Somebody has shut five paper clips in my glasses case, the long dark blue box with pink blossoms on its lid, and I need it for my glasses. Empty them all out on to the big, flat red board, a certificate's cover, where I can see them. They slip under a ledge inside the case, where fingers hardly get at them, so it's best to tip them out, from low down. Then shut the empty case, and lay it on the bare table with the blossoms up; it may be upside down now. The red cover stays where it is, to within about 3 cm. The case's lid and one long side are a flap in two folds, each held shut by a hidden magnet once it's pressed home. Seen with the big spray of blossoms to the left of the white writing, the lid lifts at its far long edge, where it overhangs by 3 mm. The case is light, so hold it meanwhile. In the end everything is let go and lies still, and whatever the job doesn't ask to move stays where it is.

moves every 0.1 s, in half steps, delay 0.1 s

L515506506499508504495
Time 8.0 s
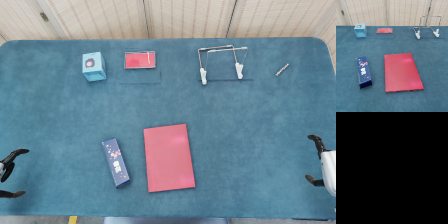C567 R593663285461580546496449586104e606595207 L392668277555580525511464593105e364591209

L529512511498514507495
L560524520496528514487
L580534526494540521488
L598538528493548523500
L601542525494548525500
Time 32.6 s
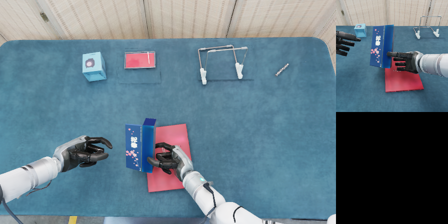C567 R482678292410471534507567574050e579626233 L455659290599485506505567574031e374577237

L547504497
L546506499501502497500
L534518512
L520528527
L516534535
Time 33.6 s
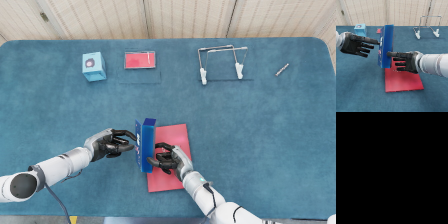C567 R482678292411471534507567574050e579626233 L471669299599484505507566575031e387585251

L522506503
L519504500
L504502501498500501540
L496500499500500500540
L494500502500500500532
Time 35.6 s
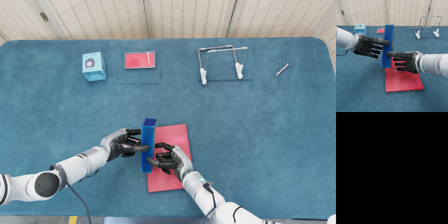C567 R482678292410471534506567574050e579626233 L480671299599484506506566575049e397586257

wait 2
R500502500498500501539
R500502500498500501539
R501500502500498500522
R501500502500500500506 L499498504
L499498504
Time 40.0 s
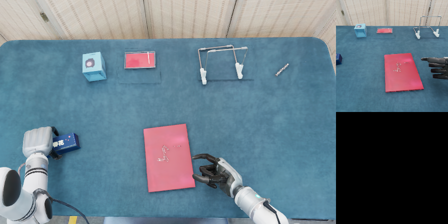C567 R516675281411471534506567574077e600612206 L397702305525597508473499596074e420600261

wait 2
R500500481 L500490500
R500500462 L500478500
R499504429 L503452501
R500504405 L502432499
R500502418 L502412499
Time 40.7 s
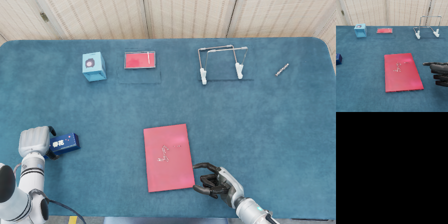C567 R515675269410471533506567574077e600612197 L396694304525597507473500596074e419593263

R502502442 L503402495
R501502472 L503420497
R499502490 L502442499
R497500497 L500472500
R497500497 L499490503
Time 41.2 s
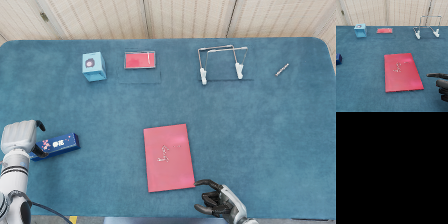C567 R516675261411471534507567574077e599612185 L396677303525597508473499596074e419578264

hold
hold
hold
hold
hold
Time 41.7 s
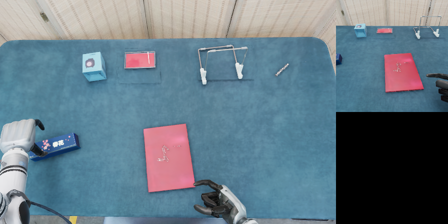C567 R516675261411471534506567574077e599612185 L396677303525597508473499596074e419577264

hold
hold
hold
hold
hold
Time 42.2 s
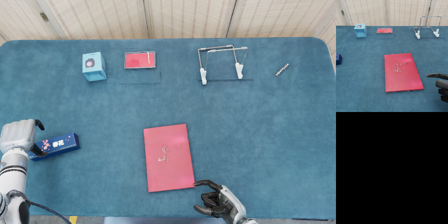C567 R516675261411471534506567574077e599612185 L396677303525597507473499596074e419577264

hold
hold
hold
hold
hold
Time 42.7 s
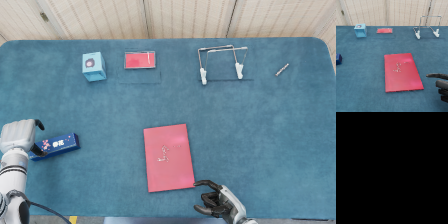C567 R516675261411471534506567574077e599612185 L396677303525597508473499596074e419577264

done
